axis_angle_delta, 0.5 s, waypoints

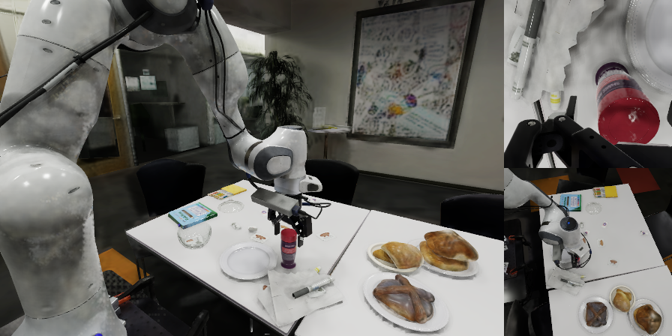R 505 -165 95, -1 0 -100, 21 98 0, 88. Camera -99 -463 534, 78 55 -29, 57 -82 -3

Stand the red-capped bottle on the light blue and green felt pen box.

position: 0.1 0.1 0.0; rotation: -0.01 0.27 0.96 0.8; gripper: 4.8
